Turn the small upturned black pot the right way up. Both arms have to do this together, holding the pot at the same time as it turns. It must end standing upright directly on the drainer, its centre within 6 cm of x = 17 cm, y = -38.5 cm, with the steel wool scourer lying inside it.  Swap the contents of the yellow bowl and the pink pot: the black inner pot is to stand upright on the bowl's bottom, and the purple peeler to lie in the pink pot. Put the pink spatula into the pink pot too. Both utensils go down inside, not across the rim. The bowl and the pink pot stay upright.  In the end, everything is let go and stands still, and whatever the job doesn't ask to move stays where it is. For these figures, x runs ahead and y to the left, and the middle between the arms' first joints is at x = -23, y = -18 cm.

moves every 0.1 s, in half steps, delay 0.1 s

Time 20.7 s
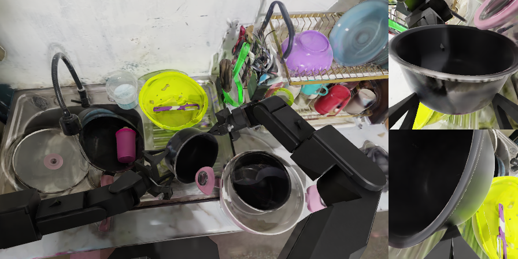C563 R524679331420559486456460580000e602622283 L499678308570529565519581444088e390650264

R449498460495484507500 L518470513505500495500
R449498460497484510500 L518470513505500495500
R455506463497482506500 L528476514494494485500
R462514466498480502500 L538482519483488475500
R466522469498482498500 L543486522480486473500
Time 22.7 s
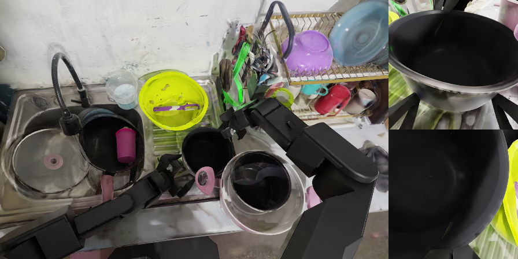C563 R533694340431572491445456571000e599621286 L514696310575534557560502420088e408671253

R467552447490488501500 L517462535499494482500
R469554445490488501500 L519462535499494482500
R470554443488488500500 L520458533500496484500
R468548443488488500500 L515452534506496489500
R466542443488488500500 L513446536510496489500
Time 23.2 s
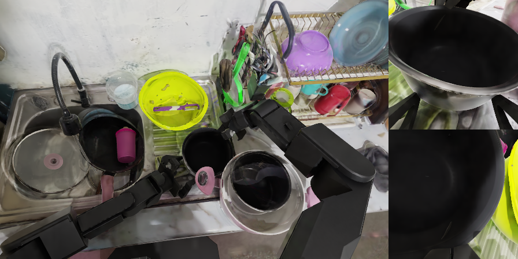C563 R534696340432573492444456570000e598622287 L515699311576534555561492421088e409672252

R466542441488486500500 L513446534510496489500
R464540440488486502500 L514446532510496489500
R464540440488486502500 L514444532510496489500
R464540440488488502500 L514446532508496489500
R464540440488488502500 L513446534507496491500
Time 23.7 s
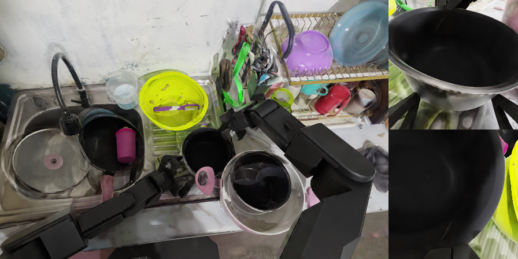C563 R534696341433573492444456570000e598622287 L515699311576533556561492421088e409672252

R464540440488488502500 L513446534507496491500
R462538440486486502500 L514446532509496491500
R462538438486486502500 L514446532510496489500
R477526460492492503500 L507464519505498493500
R489514480496496501500 L501482508503498496500
R503504490498498500500 L492480499502500498500
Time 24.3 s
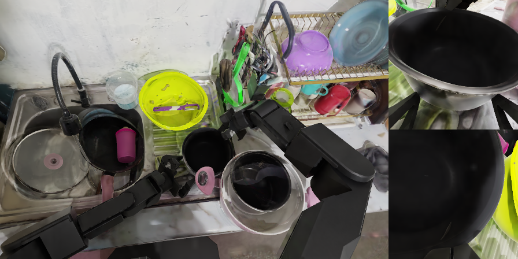C563 R534697341433574493444456570000e598622287 L515699311576533556561492421087e409672251

R512494498500498500500 L483480490500500500500
R520488499 L476472484
R526482502 L474472482
R520468485503504496514 L460456472500496502500
R507460463501504496507 L445442464497490508500
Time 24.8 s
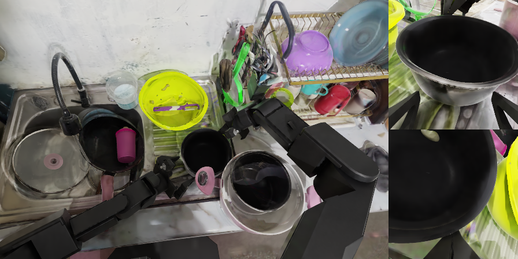C563 R538695341433574493445457571001e600620286 L510696309575535557563492423087e405671249

R479438449502500500507 L437428461497488508500
R454428453504498503500 L439426461497488506500
R449434462504496503506 L442434466497488504500e459496460
R458444472506498501500 L440444469497488504500e463496460
R463448479506498501500 L441452473497486504500
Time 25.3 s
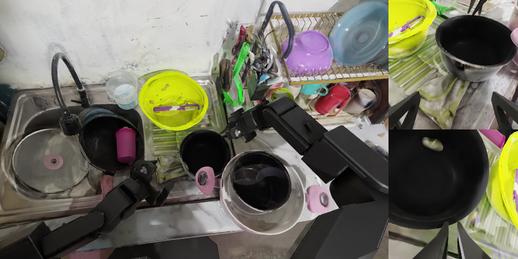C563 R539686335438578498451463579011e606617280 L494685302562546564574494433087e394669241

R465452479504496501500 L438454479497486506500
R464458483504498499500 L436456481497484506500
R462460486506498501500 L436460483497484506500
R460464486506496501506 L436466481495484503500
R460470484504496501506 L431466486499482504500
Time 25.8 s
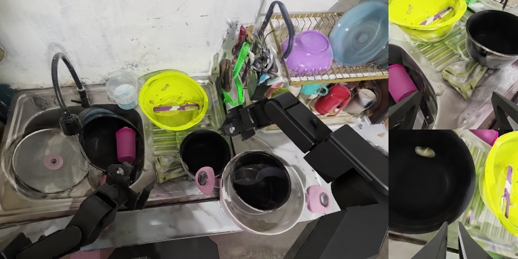C563 R537680335442581503456465583013e607616279 L477678299547554570584497446087e386667234

R456470486506496503500 L432470484497482504500
R452472485506496503500 L432476484497482504500e471488462
R454476483504494501500 L431476488497482504500e473488460
R454480481502494500500 L431480488496480501500
R454480483504496503505 L428478492500480502500
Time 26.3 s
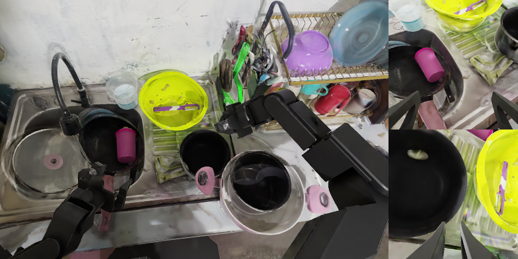C563 R534677336445583507460467586017e607617280 L459675297530559575593499463087e379664226

R457480490506496501505 L428482492500480502500
R458484486504496501500 L428486492500480502500
R451482487504494503500 L430488498500480500500
R455482492504496501500 L429490502500478500500
R456482494504498501500 L428492506500478500500e482486467
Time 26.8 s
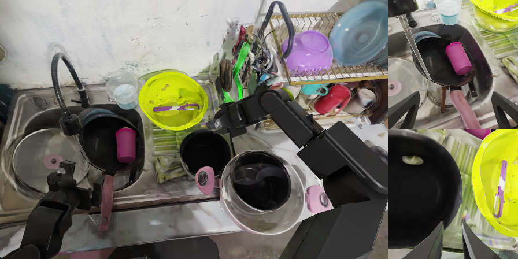C563 R530677336448585509463469588021e605618282 L440673297513560579599500483087e373659219

R458482496504498501505 L432496513500480500500e488490472
R460484494502500498505e488492514 L429502518498478500500
R462488497502500498500 L424504526498476502500
R471492492 L449502517500486502500
R469496494500498498500 L452504524500488502500
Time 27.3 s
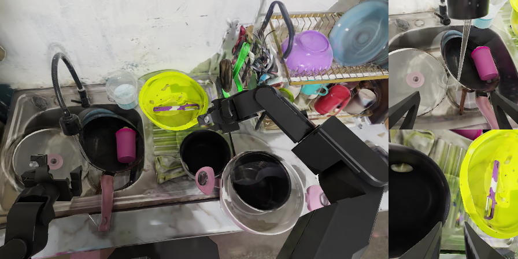C563 R525674338451586512468469589026e602617285 L424672301499559580600500502087e370656214

R468496499501502496500 L443506530498484502500
R461494505502502498500 L428504540499480504500
R471496502 L447498533502486502500
R477500505500502498505 L450492539504488503500
R478500513499506494505 L453496544502488500500
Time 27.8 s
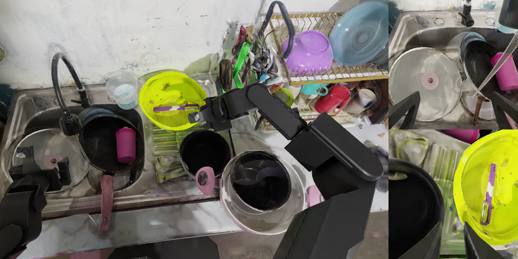C563 R520673339454588514470470591027e599617288 L412675306489561578599500514087e369655214

R471500518499508494505 L444494553502484502500
R471500520501508496500 L448496553502486500500
R477504521501508496500 L458500557502488498500e514512526
R478506525499510496500 L464504557502488498500e520518529
R478504529499510496500 L467506560503488496500
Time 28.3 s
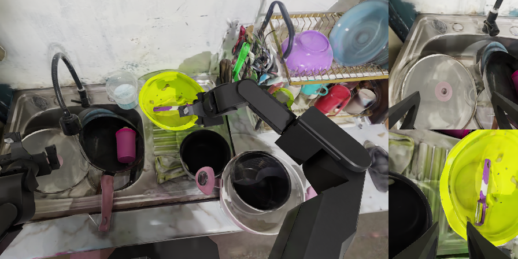C563 R516674344460590517476472593032e593617292 L399678316480561576597501525087e369655218

R478504529499510496500 L463502561502488498500
R480506529499510494506 L465502564502490498500
R479508531499508494506 L472506567502492498500
R477508531499508496505 L475508565502492498500
R479506533501510496500 L477508565501492496500
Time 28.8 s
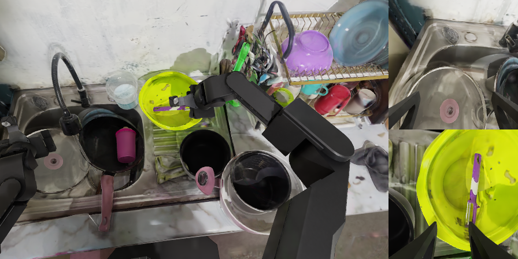C563 R512675352467592519483474595037e586617297 L390681329473561575594502533087e373657226

R483508532501510496500 L479510566501492496500
R483508532499510494500 L482508568502492498500
R483508534499510494500 L486510569501494496500
R479508535499510496500 L486510569501496496500
R487506520500506498500 L485508563500494498500
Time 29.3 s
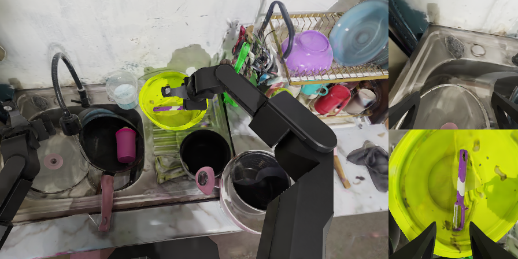C563 R508677360473594522490475596039e578617302 L384685343469561573592501538087e378658236

R495504507 L488508553
L498504546
L502498531e518502527
L504494529502498498500e519502525
L506492531
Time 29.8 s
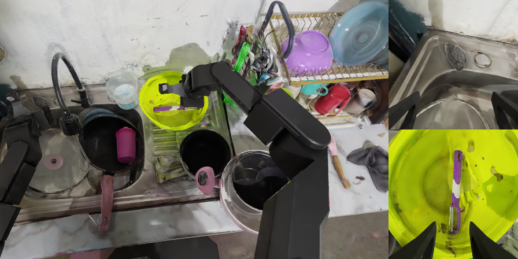C563 R507677362474594522492475597039e575616303 L381689352467562571591502540087e381658244

L504492531
L502486531502500498500
L502488529
L506488529503500496500
L506488529
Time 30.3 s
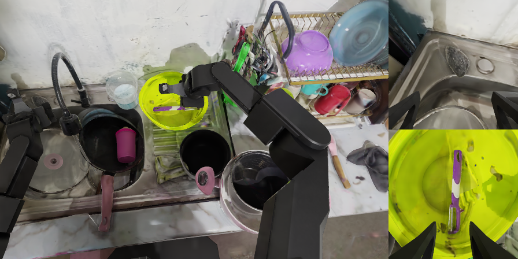C563 R507677362474594522492475596039e575616303 L379691355466562570591502542087e383658247

L509486525
L509484520
L512484516
L512482516
L512482516
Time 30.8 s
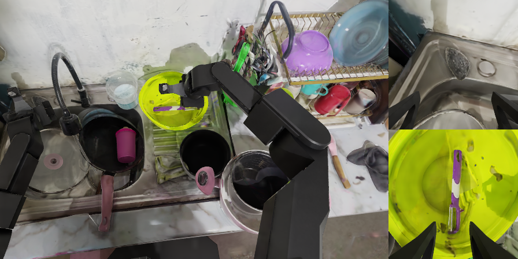C563 R507677362474594522492475596039e575616303 L379691357466563570590502543087e384657249

L510484514
L507494507
L504498503
hold
hold
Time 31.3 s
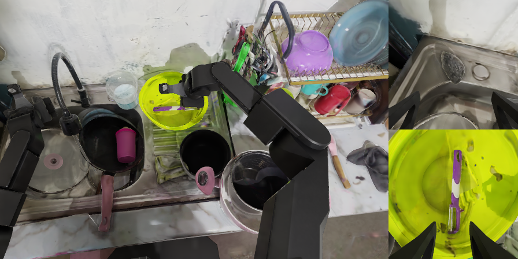C563 R507677362474594522492475596039e575617303 L380689359467562571591500542087e385657250

hold
R491526507500504500500 L487516522504496503500
R482554514500508500500 L476534543506494503500
R481554503494506499500 L482538530
R482566499492506497500 L474542527498492502493
R486566514496510497500 L463544535503492505493
R491560507496508497500 L472538526500494500500
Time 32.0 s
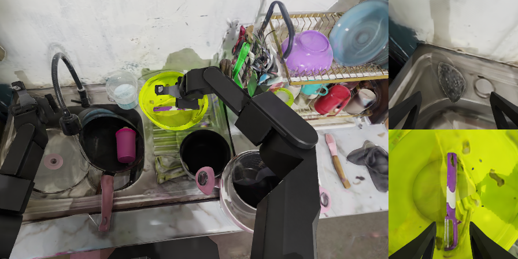C563 R503685366475593525497473596039e569620304 L376695368464556574590501544081e390656257

R492560499494506497500 L477538517496494499500
R495554503496506497500 L473538516498494502500
R495544503496504497500 L480532511498494500500
R494542497 L487528506
R498540500 L487530504
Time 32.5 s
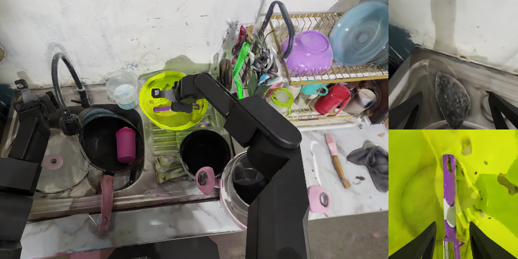C563 R500694368475593526501473596039e563624305 L373701374462555574589501546080e395651266

R500540498 L486528502
R501532494 L492516501
R501528496 L494514499
R500528498 L494514501
R499530496 L496516501
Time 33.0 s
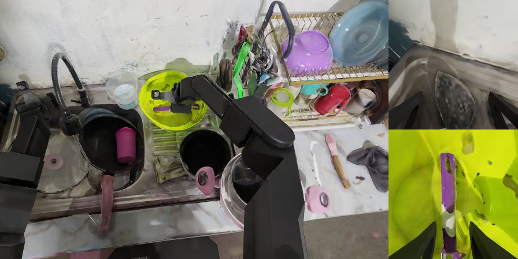C563 R500698369476594526501474596039e559625306 L371706376461556573589501546080e398649270

R499530496 L495516503
R499532496 L494518501
R501528494 L492514497
R501522492 L493510495
R503516492 L497506495
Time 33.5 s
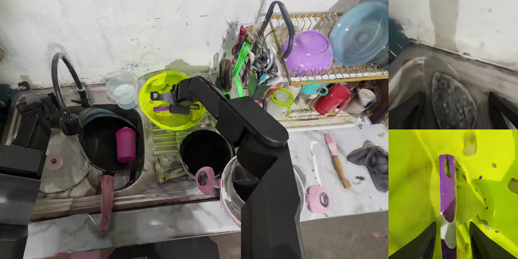C563 R499701370476594526501474597039e556625306 L371708377461556573589501546080e400645274

R503516492
R503516492
R503516492498502498471 L502502500500500500460
R501512494498502500471 L502502498500500500460
R497506493498500500484 L500502498500500500460
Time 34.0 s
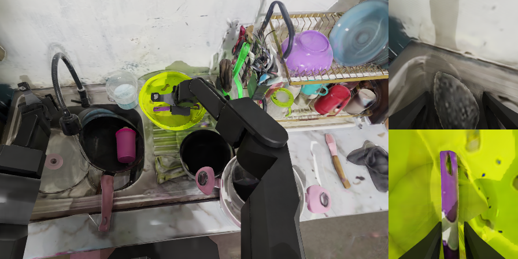C563 R499703370477594525501474597022e556626306 L370708377461556573588501547054e400645274

R498504498498500500492 L498502498500500500479
R498504498500500500492 L496504497500500500481
R498502498500500500492 L497504495500500500481
R499502496 L497504495498500500481
R499502496 L496500497
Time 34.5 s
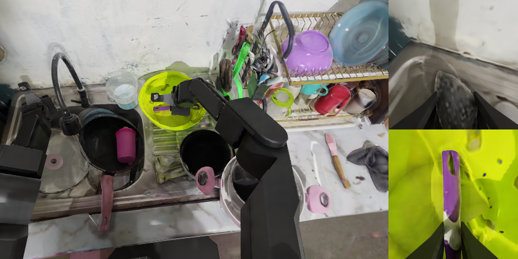C563 R499703370477594525502474597018e556626306 L371708377461556573588501547042e401645274

R498502498
R499502496
R498502498
R499504496 L496502497
R500502498 L496504497
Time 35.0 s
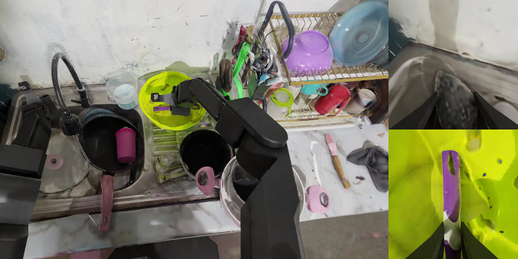C563 R499703370477594525502474597018e556626306 L371708377462556573589500546042e400645274

R499502496 L494504497
L496502497
R499502496 L496502497
R499502496
R499502496
R499502496 L496502497
R499502496
R498502498
R497472495 L499490492
R495442493 L502480486
R488416498 L508472487506504501490
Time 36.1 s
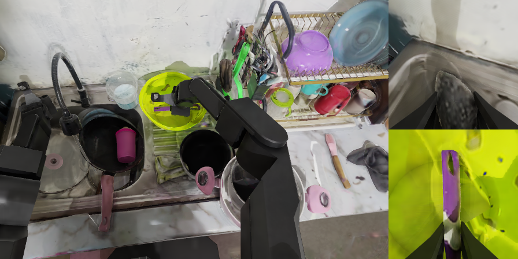C563 R500703369480595524503477597018e557626306 L370708375460558571588501548041e399647273

R481420507507496507490 L514476498506504501490
R471408504509494509490 L522466501506504499490
R468390496507494509490 L523460491
R471374494511494510490 L519460480504506501490
R475396507513494510490 L512474486504506503490
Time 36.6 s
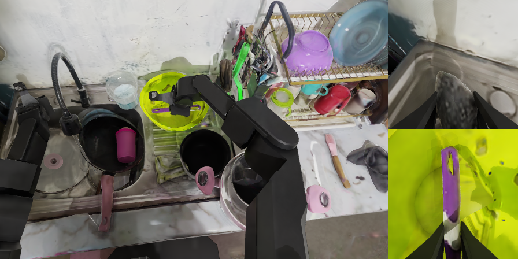C563 R500693363481596519503481598018e563625305 L372703371461558571588500548041e394653264

R470412486511490510490 L518468484506506501490
R471418462505492507490 L528462476
R465416447507490511490 L529460466504506501490
R472436468507490511490 L519470478504506501490
R474454454503490508490 L524466475504506501490
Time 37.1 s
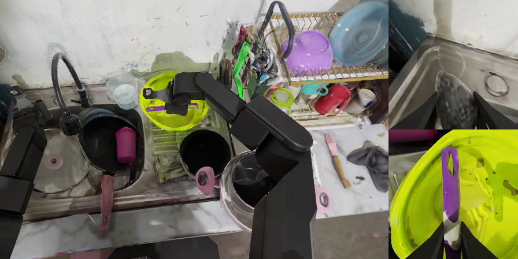C563 R496681356478596519502481598018e569623303 L374698364462559572588500547041e389657254

R476460442501494508490 L530464460502506500490
R470456425503488510490 L536462448504508503490
R475458450505490509490 L525472467504506503490
R474456452505490511490 L532468470504508499490
R478458442503494510490 L536466457502506498490
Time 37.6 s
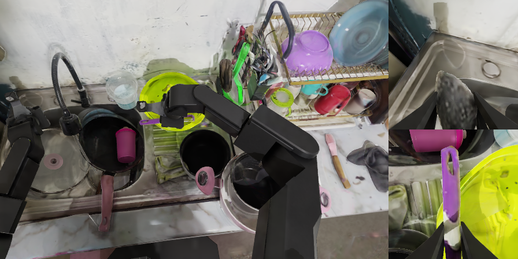C563 R493679342475596515500485599018e574626301 L378692354463559572589500545041e384659245

R478462424501490508490 L535466440502508500490
R480464445503490508490e518480499 L528478460502508500490
R479466449505490509490e518476501 L529470464504508501490e495512465
R490472440503490505490 L535468452502506500490e493512461
R484466429503488508490 L539470441502506498490
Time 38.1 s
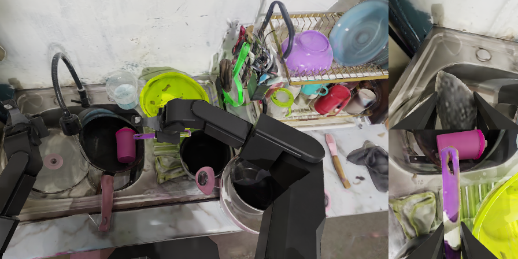C563 R490679328471595510499489599018e577628299 L383687343466560572591501542041e380661237

R486474445503490507490 L528474461504506501490
R488484440501490506490e515490496 L529470464504508501490
R491488432499492508490e517488496 L539472451502508498490
R493488418499488506490 L543470439502510500490
R491480446501490506490 L534478460502508500490
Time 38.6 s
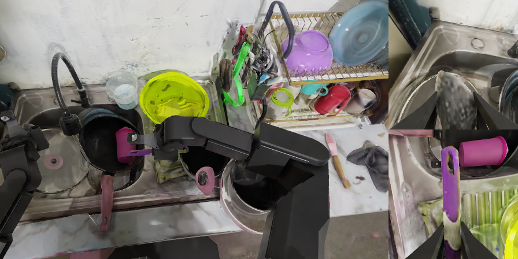C563 R488680314468595506497492600018e580629297 L389682331468561573592500540041e377661228

R492490440501490506490 L539478465502510500490
R495492433499492506490 L545476456502512500490
R496496415499488508490e516502490 L553478443502514498490
R496490441501490506490e510490497 L538484459502510498490
R504488446503490505490 L544482464502512500490
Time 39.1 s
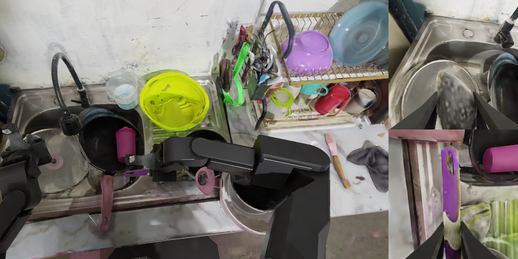C563 R486683299465594500493497600018e582633294 L396678321473561575594500534041e375661221

R502488440501492508490 L551480457502514500490
R504498416497490508490 L562482448500518498490e501508468
R503494438499492506490 L544488464500512498490e503508476
R504496446501490508490 L547486466503514496490
R510506447503492508490 L560482460502518498490
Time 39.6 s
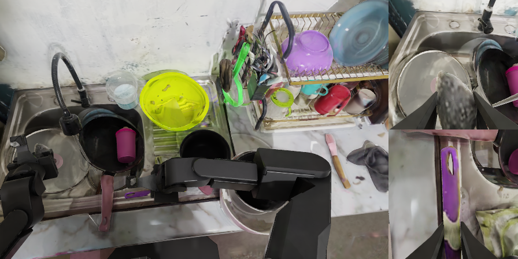C563 R487686286463593496490500600018e584637291 L406675312480561576597501525041e374661216

R516518430499494506490 L568482449502520500490
R513524437499494506490 L573486454500522498490
R513524453501494506490e515510482 L576484460500522498490
R517528464501496504490 L574484462502522498490
R518516476 L581488467501526496490
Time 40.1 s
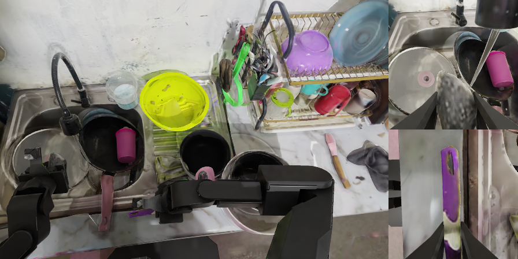C563 R491697274461592494488502599018e587643285 L420672303491561579599502510041e375662214

R516506486 L585490472501526496490
R514500500506498503490 L582488479501524494490e529528506
R512496502 L562488487501516494490e528526504
R508496501 L548486491503512494490
R507494507 L548492491501514496490
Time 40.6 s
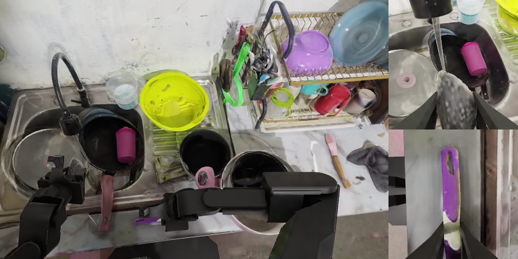C563 R494701270461592493488502599018e590644282 L434672298504562578600503493041e378665215

R509496507 L549490495503514494490
R511498510 L545486498503512494490
R507498509 L536484499503510494490
R507496511 L534480503505508495490
R507494511 L532480503505508495490
